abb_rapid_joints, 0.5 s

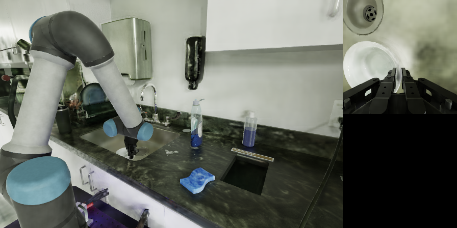R joints -177 -66 128 -157 -77 18, 465 215 -81, 7 24 -97, -25 -94 -24, 9. Camera -109 -457 410, 79 54 -28, 56 -83 -1
MoveAbsJ [-177.0,-65.6,128.1,-157.1,-76.6,18.2], vmax, fine, tool0;
g_MoveTo 9.3;

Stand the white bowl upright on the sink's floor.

MoveAbsJ [-177.0,-63.8,128.2,-158.9,-76.6,18.2], vmax, fine, tool0;
g_MoveTo 34.0;
